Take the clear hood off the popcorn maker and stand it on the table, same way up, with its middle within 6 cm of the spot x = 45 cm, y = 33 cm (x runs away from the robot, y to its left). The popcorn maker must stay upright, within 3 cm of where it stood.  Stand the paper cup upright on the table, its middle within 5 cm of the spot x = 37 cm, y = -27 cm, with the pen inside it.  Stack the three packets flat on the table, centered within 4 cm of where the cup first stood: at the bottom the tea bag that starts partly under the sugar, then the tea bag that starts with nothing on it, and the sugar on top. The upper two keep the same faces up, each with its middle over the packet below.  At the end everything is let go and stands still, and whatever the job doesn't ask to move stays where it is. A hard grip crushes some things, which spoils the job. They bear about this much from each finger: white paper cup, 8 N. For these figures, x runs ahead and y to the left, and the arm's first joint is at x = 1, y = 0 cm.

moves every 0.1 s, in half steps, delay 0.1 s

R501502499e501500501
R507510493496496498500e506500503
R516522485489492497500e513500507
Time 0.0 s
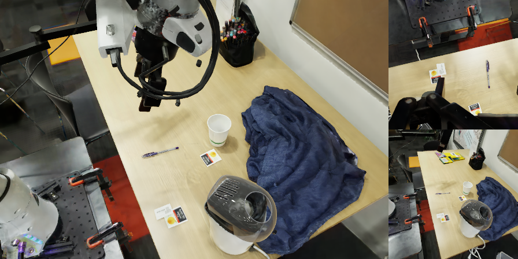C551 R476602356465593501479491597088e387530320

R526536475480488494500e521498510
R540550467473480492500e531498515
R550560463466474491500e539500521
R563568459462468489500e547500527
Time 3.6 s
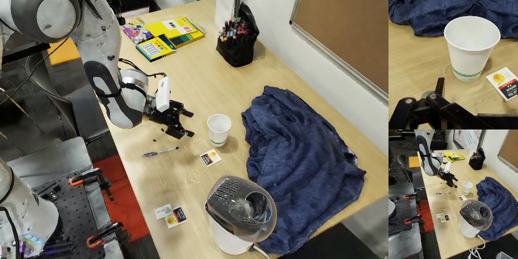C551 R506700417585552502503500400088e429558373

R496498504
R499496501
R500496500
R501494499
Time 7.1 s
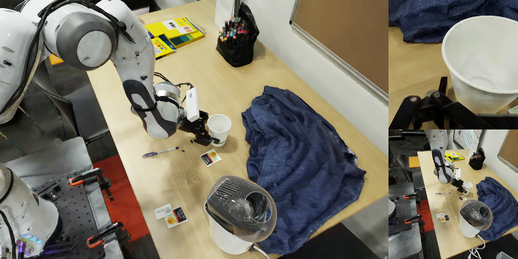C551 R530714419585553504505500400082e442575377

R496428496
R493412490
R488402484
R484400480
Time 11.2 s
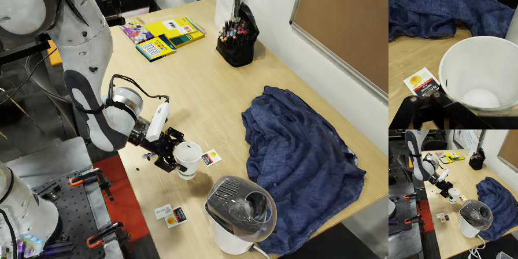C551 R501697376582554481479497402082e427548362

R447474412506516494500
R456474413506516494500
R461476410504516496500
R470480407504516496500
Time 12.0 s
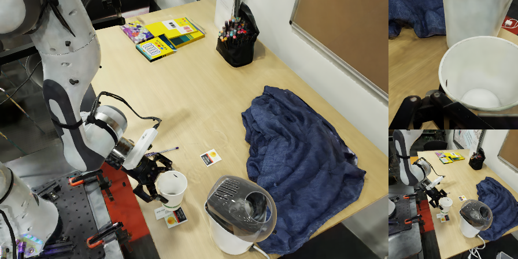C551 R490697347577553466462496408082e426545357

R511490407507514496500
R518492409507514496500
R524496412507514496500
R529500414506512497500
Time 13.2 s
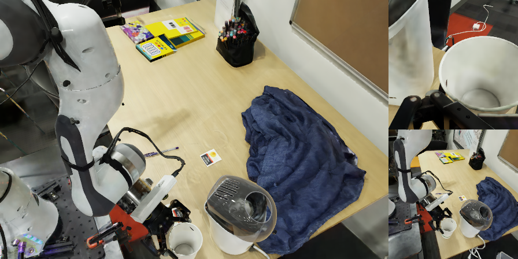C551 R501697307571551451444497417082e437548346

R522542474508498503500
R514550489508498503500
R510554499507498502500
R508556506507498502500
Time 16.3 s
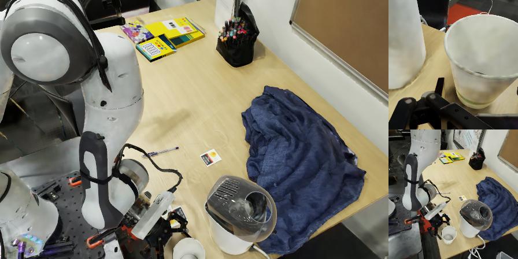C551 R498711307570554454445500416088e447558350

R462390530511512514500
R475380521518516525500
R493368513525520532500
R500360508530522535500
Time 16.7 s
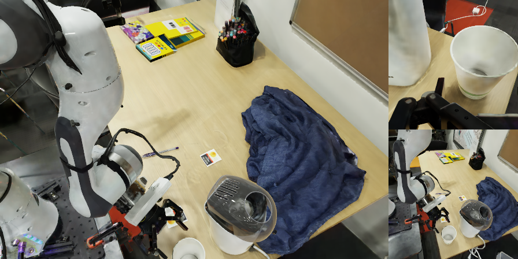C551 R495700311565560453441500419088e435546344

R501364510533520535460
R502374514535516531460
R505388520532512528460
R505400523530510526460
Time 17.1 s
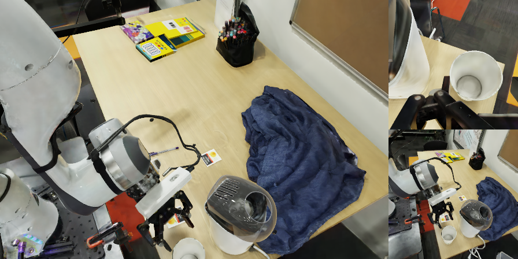C551 R497683309547575453431499428071e416534328

R504412524530508526460
R505420526532508525460
R512422524532508525462
R521422522532508525472
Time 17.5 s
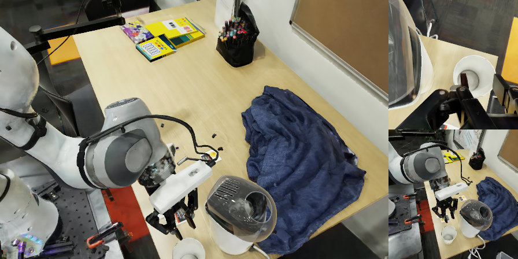C551 R500670310533586460425497434032e404531320

R532420519530510526482
R542422521530510529491
R553426524532512531500
R564432524533512532500
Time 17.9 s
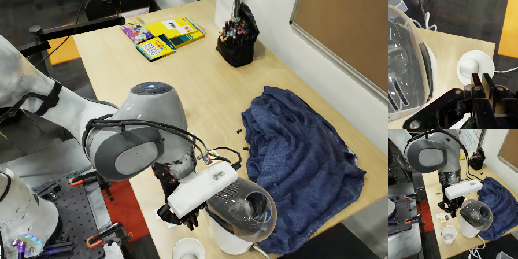C551 R504660311517594471419496441009e399530317

R577442523533512532500
R589454521532512533500
R599468520529512533500
R608476518526512533500
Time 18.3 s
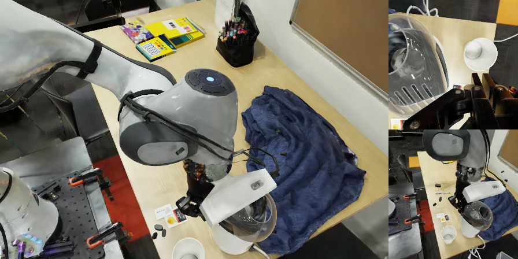C551 R513650312497599490414492449009e409532321

R614486519525512532500
R620492516523510530500
R623496513525510529500
R623496513526508528500
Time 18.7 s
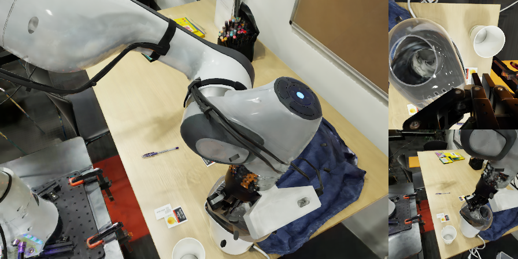C551 R525647314480598503411483457009e428540331

R620498516525508526500
R613498517523506522500
R597498518521502516500
R584502522522502515500
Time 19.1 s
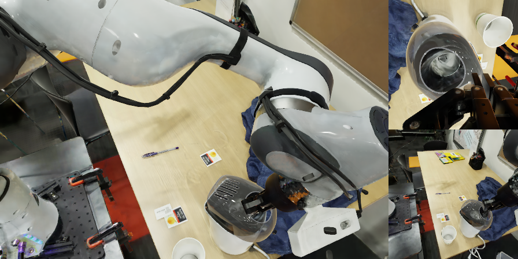C551 R536647314469594514411476462009e445551333

R571502526521502513500
R563502526519502512500
R557502526517502509500
R547500524513502505500
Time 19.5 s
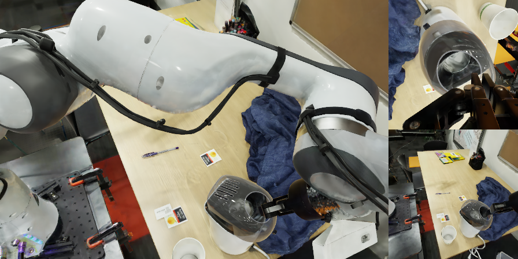C551 R543649314460589523412470463009e458565328

R536502526511502503500
R528502529511502503500
R522504532513502505500
R519506532514504503500
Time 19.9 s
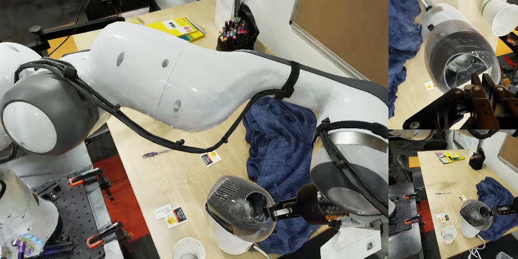C551 R545651315457587526413468464009e462571325

R519504529513502502500
R519500526510502499500
R519494526509500497500
R519490526507500496500
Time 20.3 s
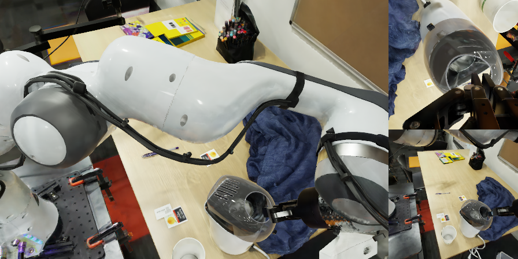C551 R545653315455585529413466464009e464574324

R518488527507500496500
R518488527507500496500
R514490520506500497500
R510496513
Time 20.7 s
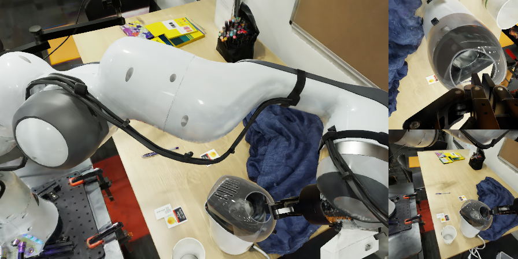C551 R546652318456584531413468464009e464575323

R504500504
hold
hold
hold
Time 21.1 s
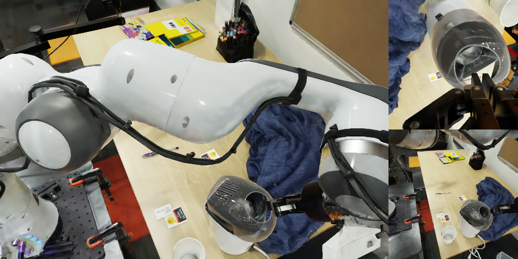C551 R547651319456584532412468463009e464576323

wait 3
R489516505
R479532509
R470546515
R467554518
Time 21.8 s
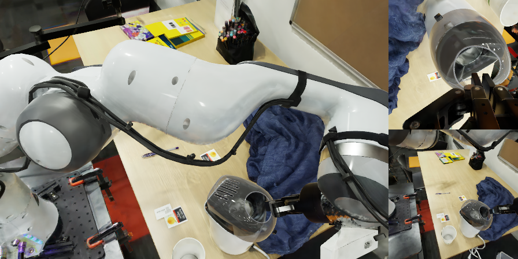C551 R546653319456584532413468464009e464576324

R464550520
R463544519500496494500
R464532515500496494500
R466526513500496494500
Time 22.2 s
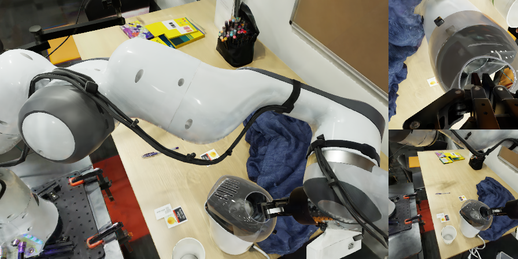C551 R544662322455583532413466465009e464575326

R470514506500496494500
R476506501500496494500
R482500498499496493540
R483498497499496493540
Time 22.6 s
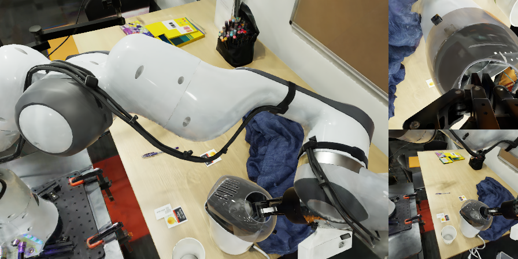C551 R542664323455583533413466465010e463573328

R484498498499494493540
R486500497499494493540
R487504495497496494534
R483510494499498499525
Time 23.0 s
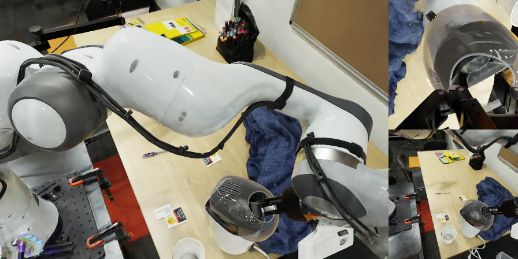C551 R542663324458585532412470463041e461570329

R479512495500500503522
R482512495501500504522
R487510495501500504522
R493510496500500503522
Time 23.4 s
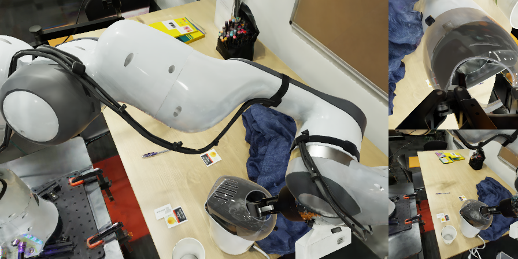C551 R540663323458585532412470463041e460568329

R496508496500500503522
R497508497500500503522
R497508497500500503522
R497492497500500503522
R497476497500500503522
R499448496500500503522
R499422496500500503522
R499400496500502503522
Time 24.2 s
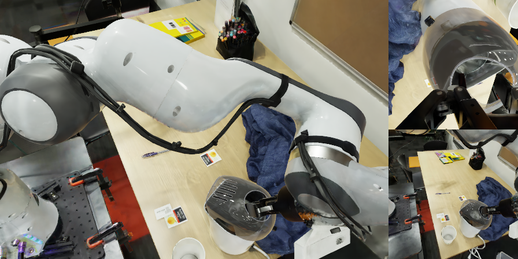C551 R540662323457585531412470462042e460568329

R503386497499502501522
R504404496499504501522
R506430497499504501522
R507454502500504503522
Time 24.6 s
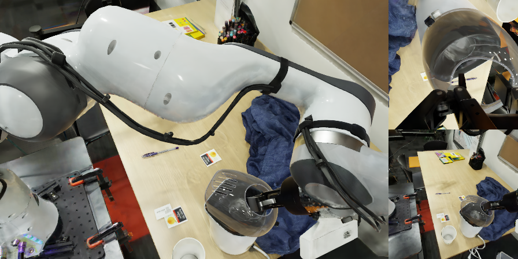C551 R539652322457585531413470461042e458565328

R508468503500504503522
R510472505500504503522
R511472506500504503522
R513474505500504500522
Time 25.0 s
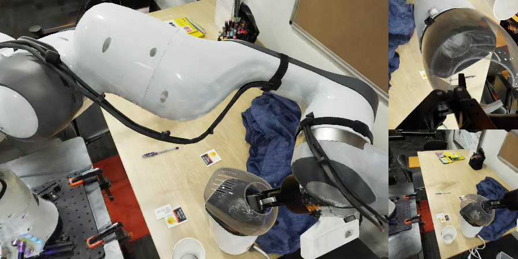C551 R538650322456584531413469462042e457564328

R513482502500502500522
R510490502500502500522
R507498502500500500522
R504506502500500500522
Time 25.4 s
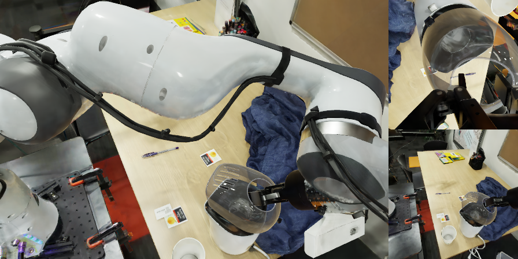C551 R539647322456584531413469463042e457564327

R503508503500500500522
R501506501500500500522
R501502501501500499522
R501498501501500499522
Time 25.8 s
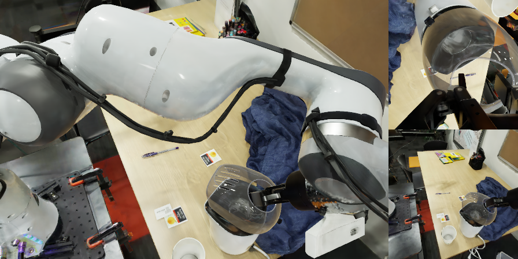C551 R540648322456584531413468463042e458565327

R501496501501500499522
R501496501501500499522
R501498501501500499522
R500498503501500499522
R499500501501500499522
R500500500501500499522
R499500499501500499522
R484496518500502500522
R468492536499502499522
R450492561499502499522
R439490578497504497522
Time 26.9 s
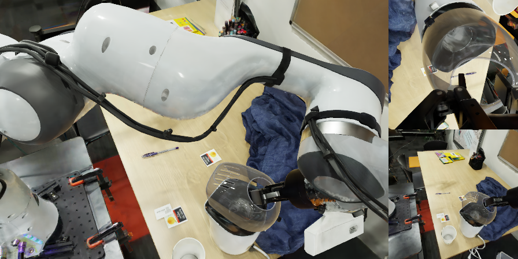C551 R539647324456584532413468463042e457564328

R431492587496504496522
R426494587496506496522
R421498586494506497522
R420500581494506497522
